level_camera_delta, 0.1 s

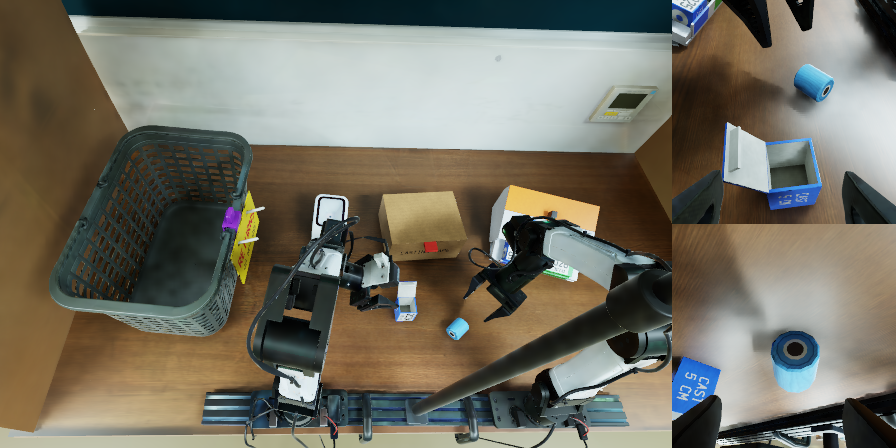R 363 862 332, -43 87 -25, 63 9 -77, 63. L 160 828 350, 88 46 -8, -9 0 -100, 62. Camera 940, 3 84 54, 100 -4 0

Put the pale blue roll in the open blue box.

R497506499496495496501 L500500500500500500501
